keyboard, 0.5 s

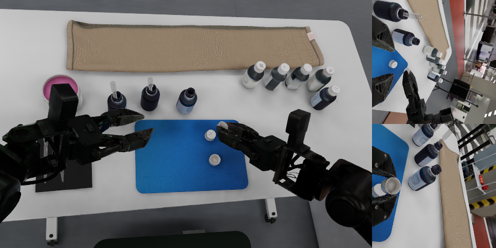R 244 780 320, -59 52 61, 81 38 46, 27. L 37 678 273, 84 34 42, 52 -33 -79, 38. Camera 855, 17 91 38, 98 -18 0

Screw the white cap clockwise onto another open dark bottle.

R> a67 r49 s16 k26 e8 j34 x11 L> d32 r7 w3 i4 e4 l4 z3
